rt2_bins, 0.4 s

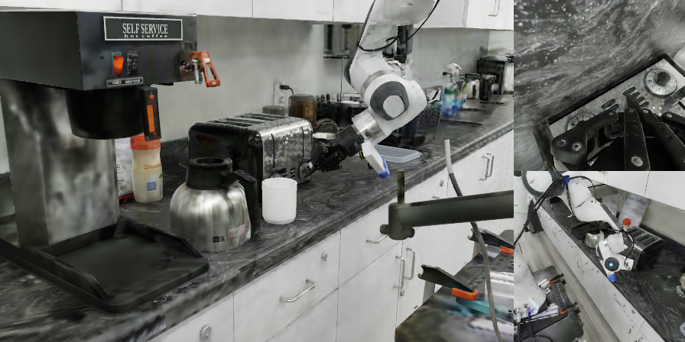R 613 -35 65, 63 48 -61, -8 82 57, 0. Camera -142 989 405, 65 -71 -26, -74 -67 0

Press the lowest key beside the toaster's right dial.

0 138 129 120 127 129 128 255
